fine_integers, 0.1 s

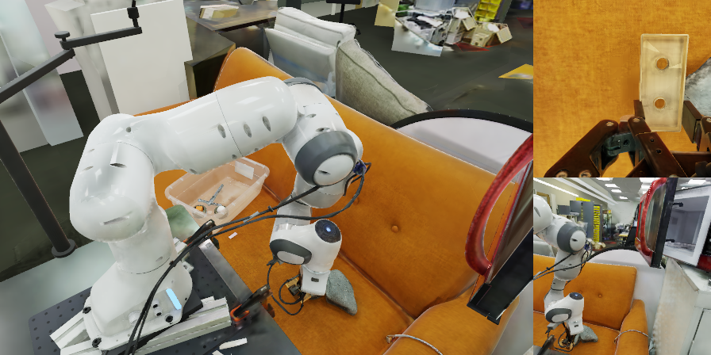R 392 -65 61, -2 14 -99, 100 -3 -2, 39. Camera -60 -482 1030, 46 63 -63, 81 -59 0
39199,-6518,6120,-21661,-21091,-1313,3857

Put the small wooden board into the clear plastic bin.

39892,960,12688,-20815,-22277,-684,44
